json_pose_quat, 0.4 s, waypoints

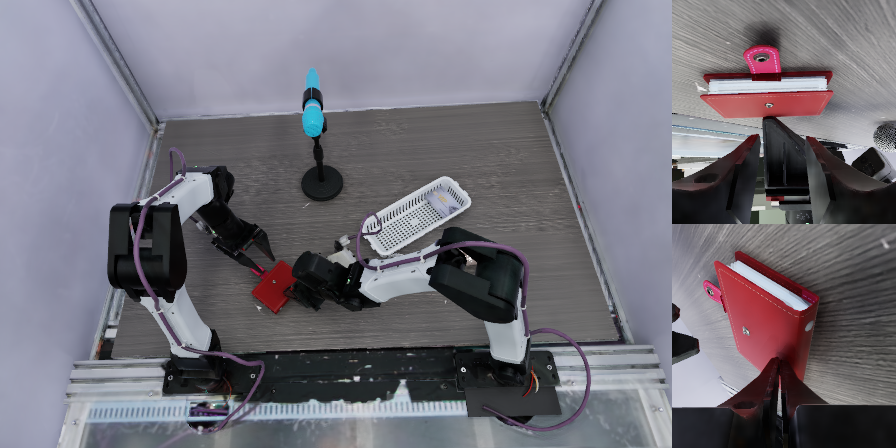R 177 144 31, 44 53 -72, -45 -57 -69, 0. L 234 205 62, -23 -34 -91, 78 -63 4, 36. Camera -196 -2 953, 51 4 -86, -1 -100 -5
{"right": {"position": [0.177, 0.144, 0.031], "rotation": [0.348, -0.876, 0.307, -0.131], "gripper": 0.000}, "left": {"position": [0.234, 0.205, 0.062], "rotation": [0.109, 0.884, 0.417, -0.182], "gripper": 0.036}}

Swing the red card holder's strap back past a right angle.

{"right": {"position": [0.175, 0.144, 0.027], "rotation": [0.345, -0.879, 0.305, -0.125]}, "left": {"position": [0.239, 0.222, 0.043], "rotation": [0.069, 0.894, 0.416, -0.153]}}
